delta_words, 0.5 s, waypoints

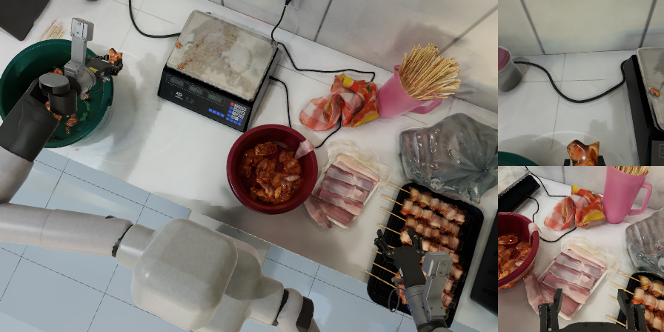R 374 804 -77, -2 61 80, 100 1 2, 70. L -416 909 438, 15 73 67, 94 10 -32, 35. Camera 1078, 0 99 12, 100 0 0

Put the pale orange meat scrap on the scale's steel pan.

L right 191 up 6 away 49 tipnear 9 ccw 1 tipleft 3 close 3
